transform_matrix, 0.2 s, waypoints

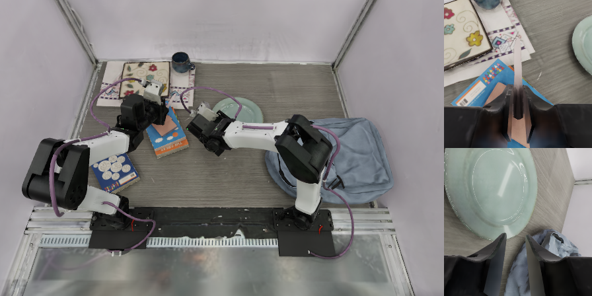R 319 -75 95, 81 -25 -53, 30 -59 75, 30. L 384 186 116, 87 -34 -36, -37 -93 0, 12. Camera -184 -14 863, 47 -2 -88, 0 -100 2
right matrix: 0.500 0.303 0.811 0.319 0.768 -0.587 -0.255 -0.075 0.399 0.751 -0.526 0.095; gripper: 0.030
left matrix: 0.332 -0.367 0.869 0.384 -0.133 -0.930 -0.342 0.186 0.934 -0.002 -0.358 0.116; gripper: 0.012

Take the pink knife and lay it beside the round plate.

right matrix: 0.689 0.296 0.662 0.314 0.624 -0.707 -0.333 -0.096 0.369 0.643 -0.671 0.077
left matrix: 0.285 -0.373 0.883 0.368 -0.110 -0.928 -0.357 0.149 0.952 0.004 -0.306 0.129; gripper: 0.000
